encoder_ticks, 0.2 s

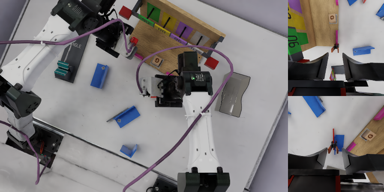R joints 23 124 106 -77 -25 -90, 353 -109 87, -23 36 -90, 91 40 -8, 54. L joints -16 129 123 -71 31 80, 451 120 133, 5 -55 -84, -98 13 -14, 52. Camera 288 -41 865, 3 1 -100, 39 -92 0
2315,3458,3258,1175,1765,1026,54,1871,3514,3445,1244,2402,2963,52

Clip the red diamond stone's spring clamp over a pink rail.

2314,3456,3242,1184,1764,1032,54,1871,3514,3445,1244,2402,2963,52
